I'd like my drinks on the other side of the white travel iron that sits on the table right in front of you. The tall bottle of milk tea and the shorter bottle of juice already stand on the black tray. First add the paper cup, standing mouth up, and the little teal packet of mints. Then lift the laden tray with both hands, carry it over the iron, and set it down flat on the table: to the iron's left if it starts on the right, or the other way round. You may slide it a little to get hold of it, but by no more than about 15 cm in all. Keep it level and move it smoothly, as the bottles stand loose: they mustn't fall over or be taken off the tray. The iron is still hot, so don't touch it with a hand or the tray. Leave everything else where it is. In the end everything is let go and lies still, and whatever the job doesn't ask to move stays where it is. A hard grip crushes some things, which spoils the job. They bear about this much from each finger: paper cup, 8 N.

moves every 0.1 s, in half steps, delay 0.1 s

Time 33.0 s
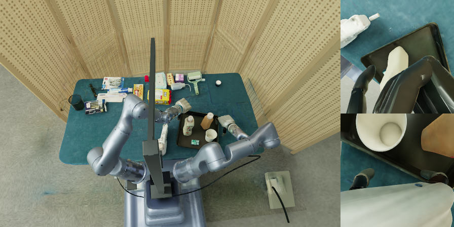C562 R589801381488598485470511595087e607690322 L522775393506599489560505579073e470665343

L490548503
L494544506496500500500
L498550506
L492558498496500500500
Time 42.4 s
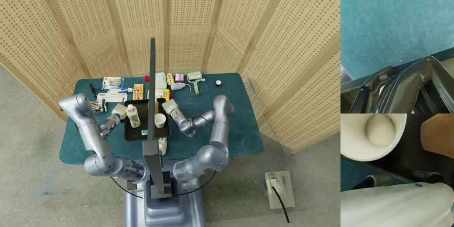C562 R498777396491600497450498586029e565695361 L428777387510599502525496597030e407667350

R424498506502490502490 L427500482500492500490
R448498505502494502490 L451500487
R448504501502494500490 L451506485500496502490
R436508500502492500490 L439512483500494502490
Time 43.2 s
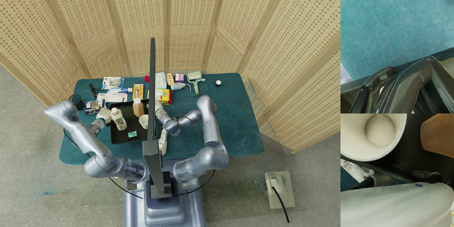C562 R474779396491600497443497582029e547699363 L406779382510599504518495598030e395670343

R436542494502492500490 L441544477498494500490
R460526496 L465528484
R468534496 L473536486
R464550496 L469554484
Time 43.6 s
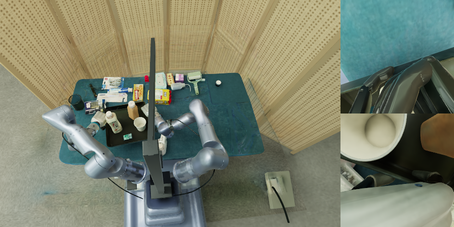C562 R465786395491600497442497581029e539706361 L397786380510599504515495599030e390677341

R459564490500494500490 L463568476
R474538495 L479542483
R476538497 L481542487500498502490
R472548498 L477550489
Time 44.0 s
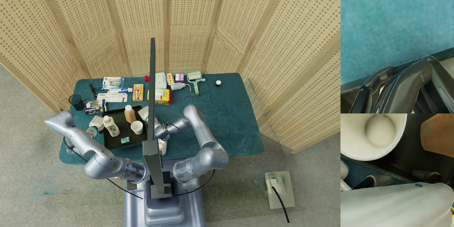C562 R459796394490599496441497580029e533713358 L391796377510599504514495599030e387687340

R472554490 L477556481
R482532495 L487534487
R488526497e479508489 L492528492
R490526501e477506489 L494528494
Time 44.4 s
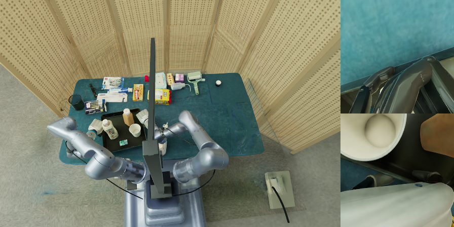C562 R455804393490599496440497580029e528719354 L387804376509600504514495599030e386695338

R490526499 L497530490
R492522500 L496526492
R494514502 L498518494e493512490
R496512502 L502516494e495510490
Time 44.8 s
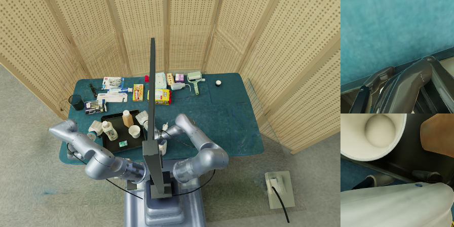C562 R454809392490599496440497580029e524721351 L386809375509600504514495599030e386700337

R498512502 L502516494
R498514502e486498495 L504518496
R498512502e486496497 L504514494
R498508502 L502512494
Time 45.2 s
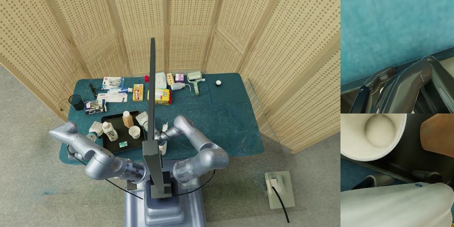C562 R454812392490599496441497580028e523722350 L385811375508600504514494599029e385702336

R500508502 L504512494
R500506502 L504510496
L504508496
L506508494
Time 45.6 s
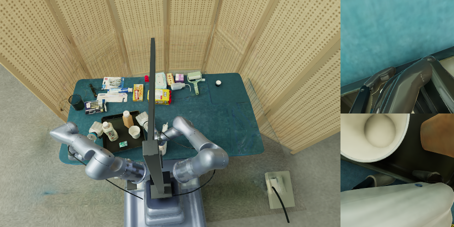C562 R453813392490599497441497580028e522722349 L385812375508600505514494599028e385703335

L506508492
L506508492
L506506492
L506506492
L506508492
L506506492
L506506492
R500502498 L506506492
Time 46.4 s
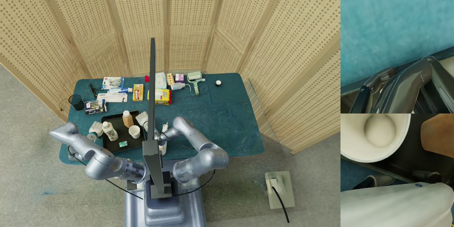C562 R453813393490599497440496580028e522723349 L385812376508600505514494599028e385703335

R500502496500498500540 L506506492496498498540
R500502496500498500540 L504506492496498498540
R500504496500498498531 L502506492496500500535
R498502496500496498510 L500504496498504502511
R498502496500496498506 L500504496498502502505
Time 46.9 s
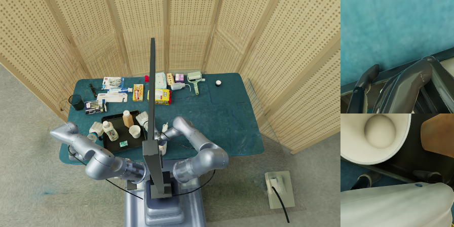C562 R454813393490599498440496580059e522723349 L386813375510599504512495599058e385703336

R496500496 L502502496
R496500496 L502502496
R496500496
R498486498498500500505 L500488498500502500505
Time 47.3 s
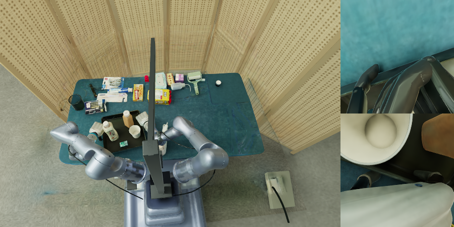C562 R454813393491600498439496579061e522722350 L386813375509599504512495599059e385702336

R498472498500500500505 L500474498500502500505
R500450504500500502507 L498448502502502500507
R502438502500500502506 L497430510504502500507
R512424509502502502508 L487420509504502500508
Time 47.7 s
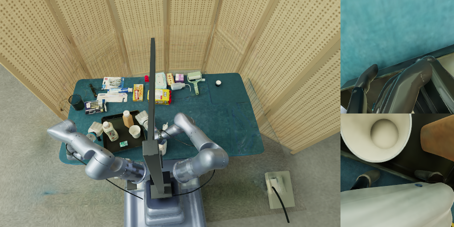C562 R454806392491600497439497579065e524717353 L385807373509600502512497599064e384697336

R520422507500502500507 L480418507504502500507
R522434509500500500506e519440527 L476430505504500502506
R518448507500500502505 L482444505504500500505
R512474505 L494470506
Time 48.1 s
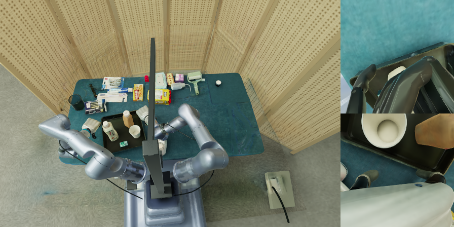C562 R457793393491600497439497579070e527707359 L381793372509600503512496599069e384684336

R502492502 L498486508
L504494506
L504494506
L504494506
L504494506
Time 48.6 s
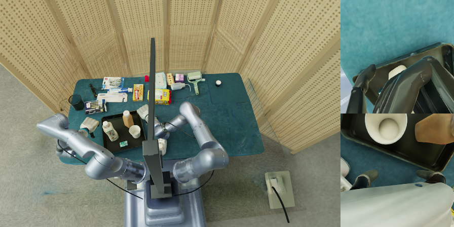C562 R458791394491600497439497579071e529704360 L381791372509600503512496599070e383682335

L502494506
L500496504
hold
hold
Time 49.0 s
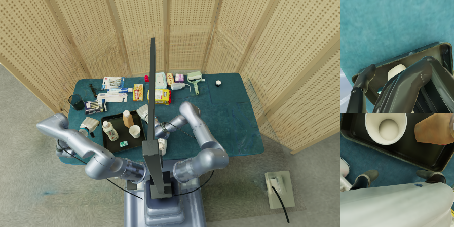C562 R458791394491600497439497579071e529704360 L381791373509599504512495599070e384682335

hold
hold
hold
hold
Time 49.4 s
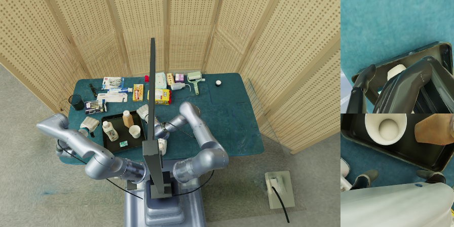C562 R458791394491600497439497579071e529704360 L381791373510599504513495599070e384682335

hold
hold
hold
hold
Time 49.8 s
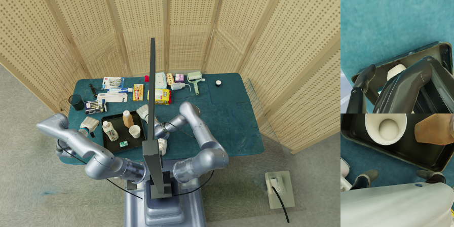C562 R458791394491600497439497579071e529704360 L381791373510599504513495599070e384682335

hold
hold
hold
hold
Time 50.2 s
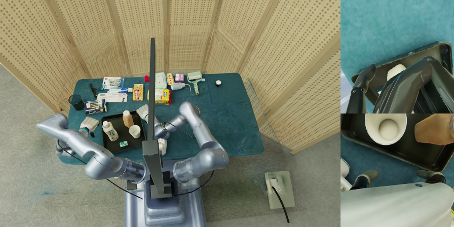C562 R458791394491600497439497579071e529704360 L381791373510599504513495599070e384682335

done
